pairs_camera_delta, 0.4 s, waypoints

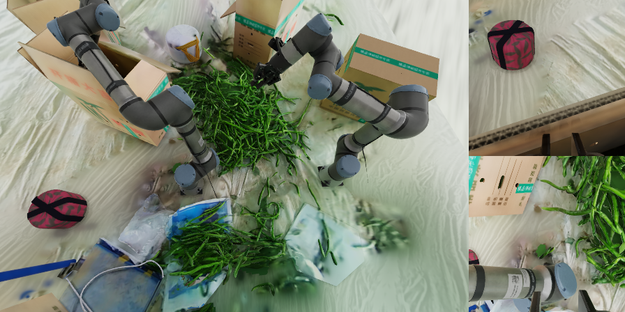R 93 -313 827, -63 38 68, 76 11 64, 33. L -681 -394 849, -52 72 46, -74 -64 18, 21. Camera 1208, 3 -37 -93

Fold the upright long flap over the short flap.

R: position x=+0 y=+0 z=+0 rotation rx=-0.2 ry=+0.2 rz=+0.0 grip=-1 | L: position x=-12 y=+26 z=-18 rotation rx=-0.3 ry=-0.1 rz=+0.2 grip=-1
